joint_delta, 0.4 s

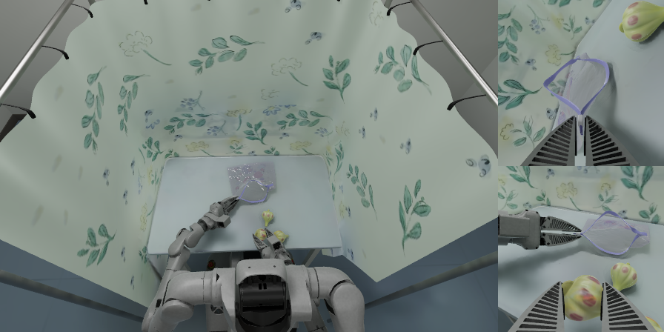R joints -138 -8 -24 -161 -25 -35 11, 299 -37 100, 78 34 -53, 40 -92 0, 54. L joints 92 27 2 -109 40 -22 -25, 510 76 54, 72 -63 -30, -51 -18 -84, 11. Camera -156 47 1321, 57 -3 -82, -4 -100 1

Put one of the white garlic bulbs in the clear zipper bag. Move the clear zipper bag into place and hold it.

R500500500500500500500483 L442530514574466434490489
